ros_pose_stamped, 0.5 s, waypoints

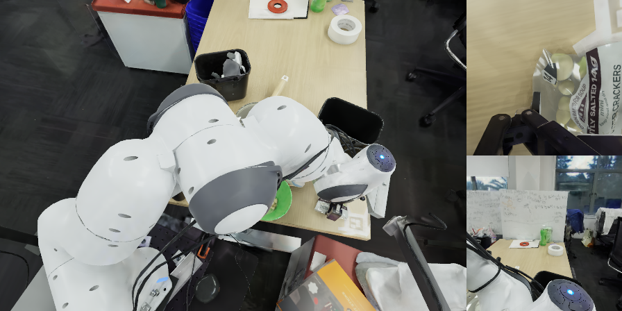R 437 -444 2, 0 0 -100, -100 -4 0, 84. Camera 74 -262 885, 40 19 -90, 41 -91 -1
pose: {position: {x: 0.4374, y: -0.4443, z: 0.0017}, orientation: {x: 0.720, y: -0.694, z: -0.002, w: 0.002}}
gripper: {position: 0.0838}

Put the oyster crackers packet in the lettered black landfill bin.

pose: {position: {x: 0.4433, y: -0.4086, z: 0.1154}, orientation: {x: 0.719, y: -0.695, z: 0.000, w: 0.001}}
gripper: {position: 0.0835}
